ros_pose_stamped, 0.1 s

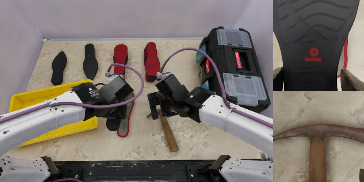R 242 -130 91, 45 12 -88, 25 -97 0, 90. L 226 79 111, 44 -4 -90, -8 -100 1, 56. Camera 0 -7 694, 49 -1 -87, -1 -100 0
right_pose: {position: {x: 0.2421, y: -0.1297, z: 0.0911}, orientation: {x: -0.963, y: -0.121, z: -0.239, w: 0.031}}
right_gripper: {position: 0.0895}
left_pose: {position: {x: 0.2258, y: 0.0788, z: 0.1110}, orientation: {x: 0.974, y: -0.038, z: 0.224, w: 0.013}}
left_gripper: {position: 0.0557}

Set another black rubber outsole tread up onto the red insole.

right_pose: {position: {x: 0.2421, y: -0.1297, z: 0.0911}, orientation: {x: -0.963, y: -0.121, z: -0.239, w: 0.032}}
right_gripper: {position: 0.0904}
left_pose: {position: {x: 0.2240, y: 0.0643, z: 0.0868}, orientation: {x: 0.971, y: -0.030, z: 0.236, w: 0.007}}
left_gripper: {position: 0.0160}
